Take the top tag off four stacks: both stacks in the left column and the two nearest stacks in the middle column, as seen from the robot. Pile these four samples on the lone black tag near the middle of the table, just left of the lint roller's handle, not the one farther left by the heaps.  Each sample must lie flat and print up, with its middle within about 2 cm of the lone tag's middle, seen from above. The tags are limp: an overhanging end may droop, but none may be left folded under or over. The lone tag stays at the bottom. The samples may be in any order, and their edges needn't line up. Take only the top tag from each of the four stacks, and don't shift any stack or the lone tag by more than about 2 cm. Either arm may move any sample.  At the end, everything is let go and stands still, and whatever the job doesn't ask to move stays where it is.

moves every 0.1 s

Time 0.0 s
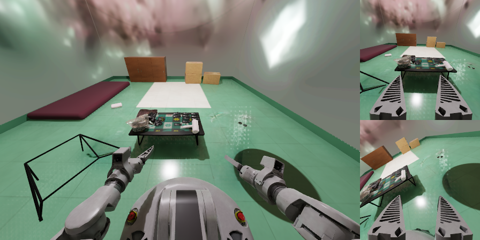C536 R578632323501560580587539469119e543591191 L448620344495537593600501505119e441583178 E500536

B505501493 E500501
B510502489
B514502485
B519503483
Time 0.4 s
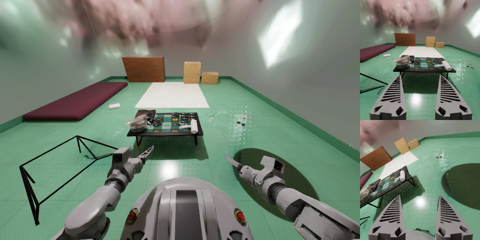C536 R578632323502560580586539469119e543591192 L449620345496537593600501505119e440583179 E500536

B520504483
B521504483
B522505483
B522505482
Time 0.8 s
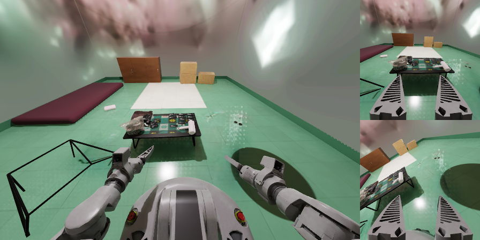C536 R579632325501560580587539469119e545591193 L450620345495537593600501505119e443583179 E500536

B522505482
B522505482
B522505483
B521505483
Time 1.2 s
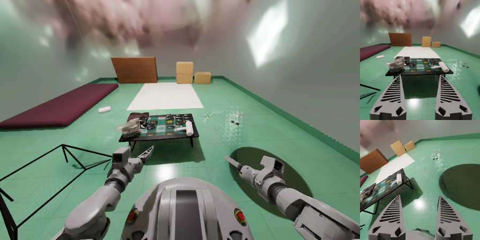C536 R579631320502560580586539468119e543590188 L450619342496537593600501504119e441582176 E500536

B521505483
B521505483
B521505482
B522505482
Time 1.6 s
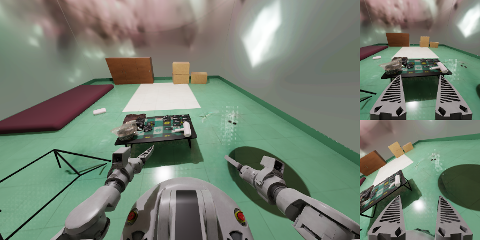C536 R578630325502560580586539469119e543589193 L448618346495537593600501505119e440581180 E500536

B522505482
B522505482
B522505483
B521505483
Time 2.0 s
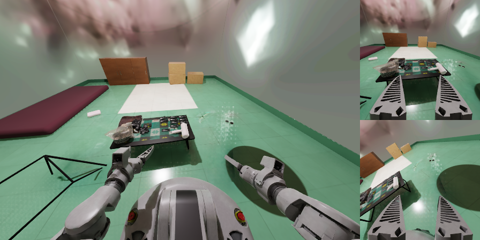C536 R576630324501560580587539469119e542589192 L446618345495537593600501505119e439581179 E500536

B521505483
B521505483
B521505483
B521505483
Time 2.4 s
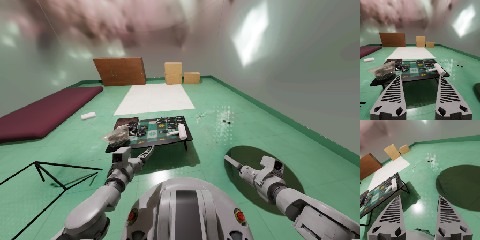C536 R577626329502560580586539468119e541585197 L448614351496537593600501504119e438577185 E500536

B521504483
B522504482
B522504482
B522504482
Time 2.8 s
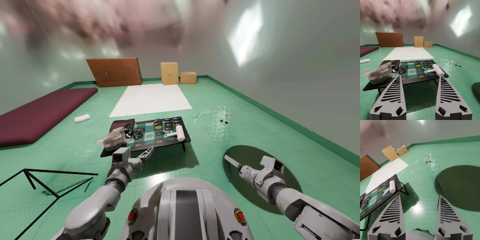C536 R579629323502560580586539468119e543588191 L449617345496537593600501504119e440580179 E500536

B522504483
B522503483
B522503483
B522503482
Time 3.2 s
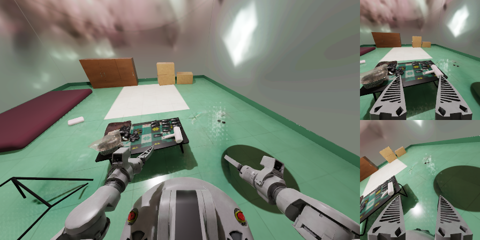C536 R580631324502560580586539468119e544590193 L451619346496537593600501504119e441582180 E500536

B522502482
B522502483
B522502483
B522502483
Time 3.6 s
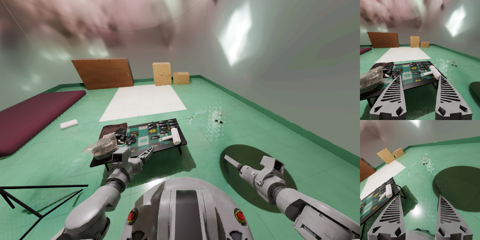C535 R573625329501560580587539469119e539584197 L443613349495537593600501505119e436576183 E500536

B522501482
B522501482
B522501482
B522502483
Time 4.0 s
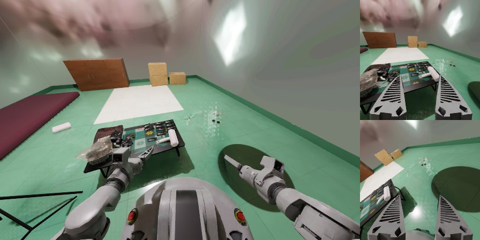C536 R577630325501560580587539469119e543589193 L447618345495537593600501505119e441581179 E500536

B522502483
B522502483
B522502482
B522502482
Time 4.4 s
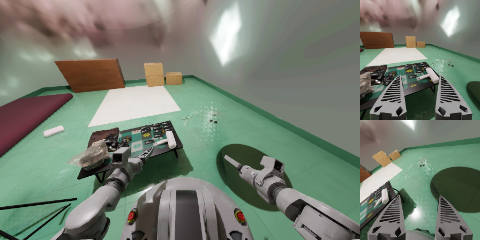C536 R576632325502560580586539468119e541591193 L447620347496537593600501504119e438583180 E500536

B522502482
B522501482
B522501483
B523501483
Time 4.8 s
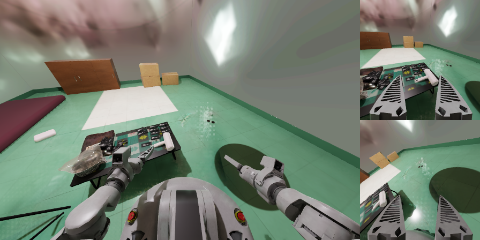C537 R577633324502560580586539468119e540592192 L447621346497537593600501503119e437584180 E500536

B523502483
B523502483
B523502482
B522502483
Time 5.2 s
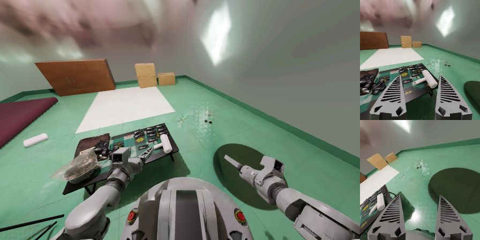C536 R579634326502560580586539468119e543593194 L449622347496537593600501504119e440585181 E500536

B522502482
B522502482
B522502482
B522502483
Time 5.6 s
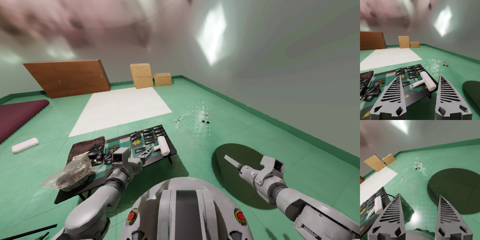C536 R576632325500560580587539471119e544591192 L446620342493537592600501507119e442583176 E500536

B522502483
B523502483
B523502483
B523502482
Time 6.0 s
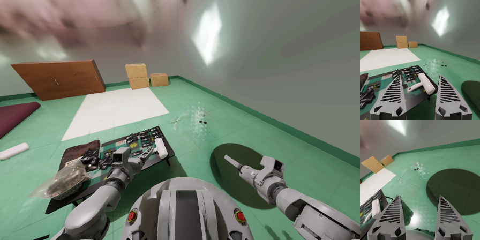C537 R577631322502560580586539468119e541590191 L447618345496537593600501504119e438582179 E500536

B523502482
B522502482
B522502483
B522502483
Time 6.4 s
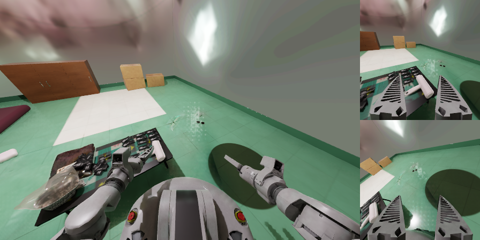C536 R576627323501560580587539469119e541587191 L446615344495537593600501505119e438578178 E500536

B522502483
B522502482
B523502482
B523502482
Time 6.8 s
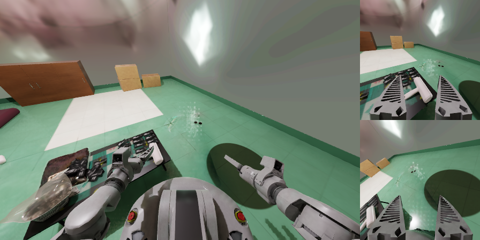C536 R576630325501560580587539469119e542589193 L447618345495537593600501505119e439581179 E500536

B523502482
B523502483
B522502483
B522502483
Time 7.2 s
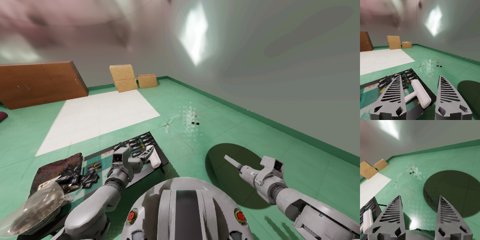C536 R572629325502560580586539468119e536588193 L443617347496537593600501504119e433580181 E500536

B522502483
B522502483
B523502482
B523502482
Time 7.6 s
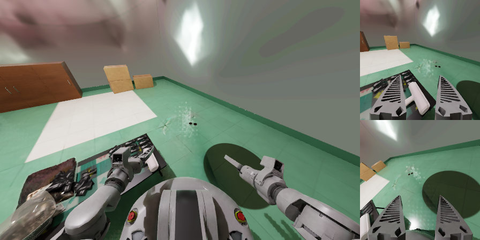C536 R575633324502560580586539468119e540592193 L445621346496537593600501504119e437584180 E500536

B523503482
B523503482
B522503483
B522503483
